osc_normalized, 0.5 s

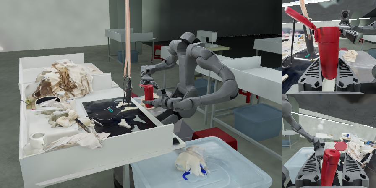R 302 2 212, 24 96 -13, 97 -22 13, 119. L 307 -5 108, 25 -94 -25, -97 -25 0, 74. Camera 958 1626 803, -32 -88 -34, -94 34 0

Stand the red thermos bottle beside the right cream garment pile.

[0.009, 0.055, -0.144, 0.027, 0.130, -0.016, -0.98, 0.000, 0.000, 0.000, 0.000, 0.000, 0.000, 0.45]
